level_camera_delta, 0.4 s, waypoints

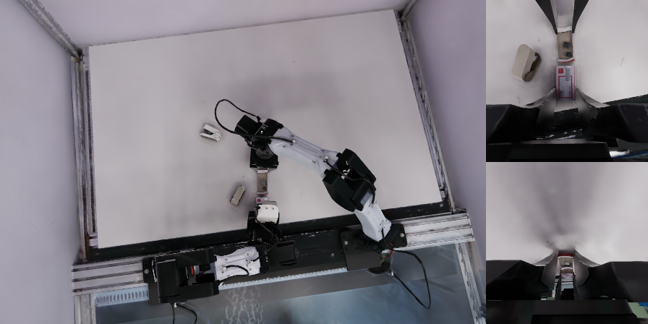R 67 1147 222, 1 100 -1, 100 -2 -5, 32. L 62 1143 69, 3 56 83, 100 2 -5, 38. Camera 1163, 0 98 20, 100 0 0

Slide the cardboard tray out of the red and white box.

R499499501500500500495 L500500500500500500498
